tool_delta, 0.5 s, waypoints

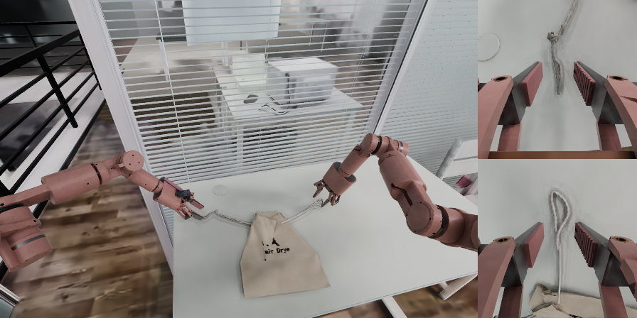R 318 667 610, -15 96 24, 51 28 -82, 39. L -146 671 553, 60 79 13, 7 11 -99, 39. Base. Camera 716, 0 61 79, 100 0 0

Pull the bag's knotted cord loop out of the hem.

R500498470500499501501 L504499471500500501501 B500500499
